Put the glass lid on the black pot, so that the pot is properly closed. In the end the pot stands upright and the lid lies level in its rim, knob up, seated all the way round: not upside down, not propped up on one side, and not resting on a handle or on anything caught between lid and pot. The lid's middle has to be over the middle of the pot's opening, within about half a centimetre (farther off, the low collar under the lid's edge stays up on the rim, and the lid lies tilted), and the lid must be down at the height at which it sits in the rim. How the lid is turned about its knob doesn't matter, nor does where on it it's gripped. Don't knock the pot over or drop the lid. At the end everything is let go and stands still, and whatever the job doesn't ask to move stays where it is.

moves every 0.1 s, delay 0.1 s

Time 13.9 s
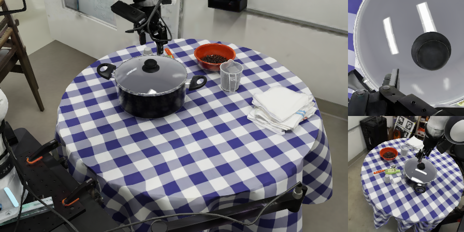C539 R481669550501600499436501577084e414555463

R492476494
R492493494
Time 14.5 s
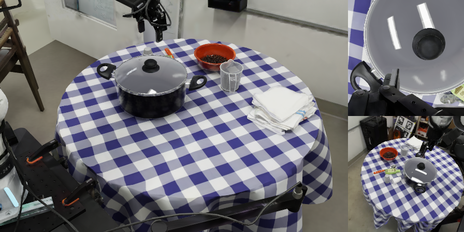C539 R480660549502600499436502576084e411553459

R494502497
R496500498
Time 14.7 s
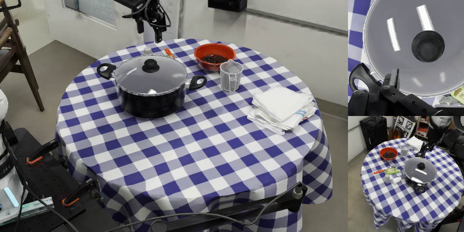C539 R480661549501600499435501576084e411553459

R498499499
R499497499
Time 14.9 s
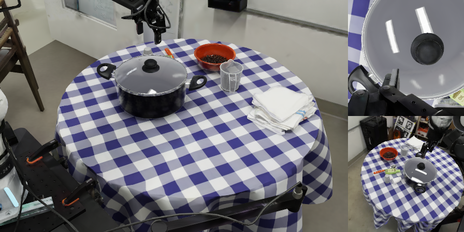C539 R479661549500600499435500576084e411553459

R499497499
R499497499
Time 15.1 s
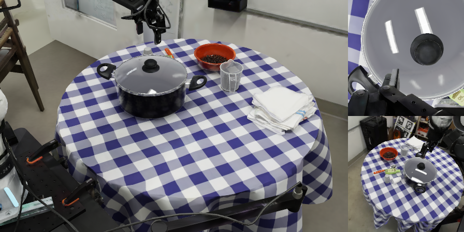C539 R479661548499600500435500576084e411553459

R500498500
hold
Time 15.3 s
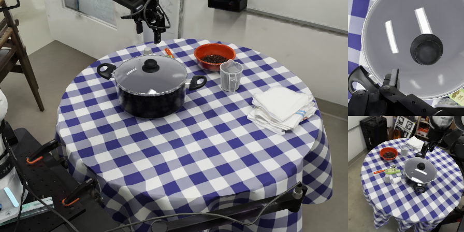C539 R479660548499600500435500576084e411552459

hold
hold
